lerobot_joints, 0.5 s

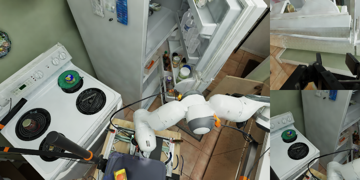R joints -65 33 -16 -80 59 70 -34, 349 -504 254, 63 64 -45, 38 26 89, 50. Camera -249 -5 1138, 50 12 -86, 24 -97 0
{"j1.pos": -65.3, "j2.pos": 33.5, "j3.pos": -15.7, "j4.pos": -79.8, "j5.pos": 59.0, "j6.pos": 70.4, "j7.pos": -33.9, "grip.pos": 57}

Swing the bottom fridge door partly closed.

{"j1.pos": -66.1, "j2.pos": 36.0, "j3.pos": -15.8, "j4.pos": -76.4, "j5.pos": 59.3, "j6.pos": 69.4, "j7.pos": -33.6, "grip.pos": 57}
